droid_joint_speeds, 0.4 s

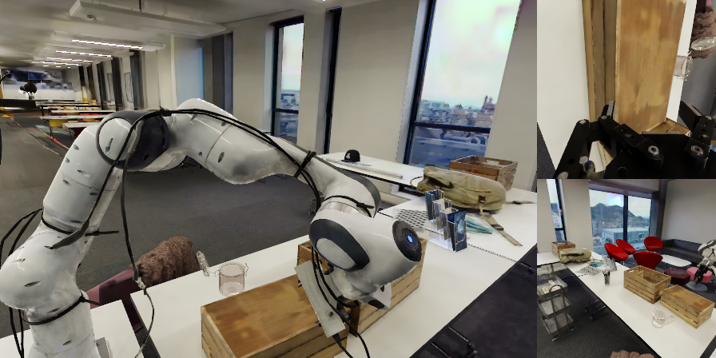R joints -23 29 -25 -96 39 89 -57, 483 -284 228, 3 64 -77, 2 77 64, 88. Camera 22 -729 705, 57 78 -26, 81 -59 3

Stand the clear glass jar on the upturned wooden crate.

[0.28, -0.32, 0.03, -0.40, -0.12, 0.40, 0.23, 0.00]
